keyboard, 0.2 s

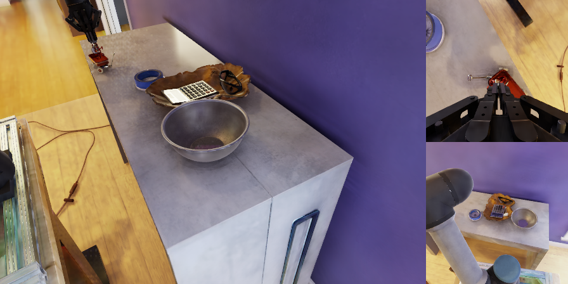R -441 318 979, 15 97 -20, -99 16 3, 3. Camera 440, -4 64 77, 100 6 0

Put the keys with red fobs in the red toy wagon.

> a5 f9 w7 k6 l4 x3
